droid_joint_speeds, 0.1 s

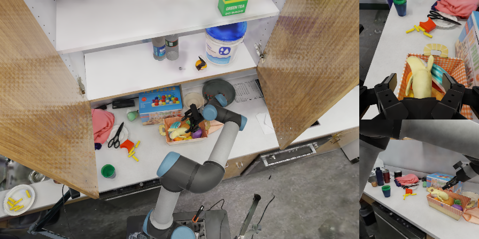R joints -221 -60 76 -72 -58 -143, 593 -166 202, -2 71 -70, 100 3 0, 75. Camera 6 17 1431, 46 -12 -88, -25 -97 0

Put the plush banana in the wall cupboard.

[0.00, -0.02, 0.02, 0.01, 0.00, 0.00, 0.12]
